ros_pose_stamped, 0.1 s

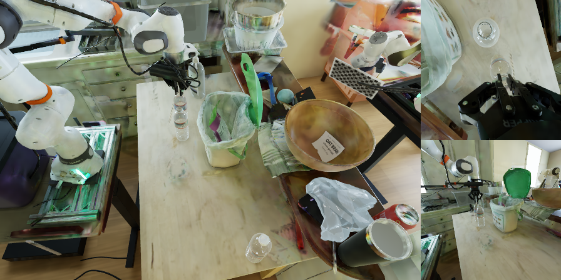R 446 196 188, 0 0 -100, -93 37 0, 19. Camera 528 -599 880, 4 60 -80, 100 -7 0
pose: {position: {x: 0.4460, y: 0.1956, z: 0.1882}, orientation: {x: 0.562, y: -0.827, z: 0.000, w: 0.001}}
gripper: {position: 0.0190}

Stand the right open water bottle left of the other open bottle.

pose: {position: {x: 0.4460, y: 0.1957, z: 0.1882}, orientation: {x: 0.562, y: -0.827, z: 0.000, w: 0.002}}
gripper: {position: 0.0232}
